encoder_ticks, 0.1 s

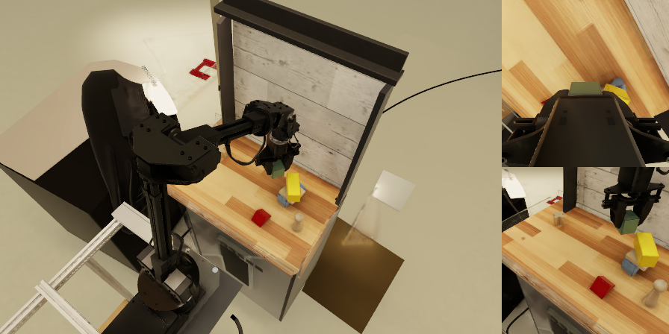R joints -3 11 16 1 64 -59, 318 -18 100, -3 -1 -100, 82 -58 -2, 28. Camera -64 -225 717, 46 34 -82, 58 -82 -1
2014,2174,2232,2055,2771,1381,28

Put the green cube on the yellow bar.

1963,2166,2214,2058,2787,1354,0
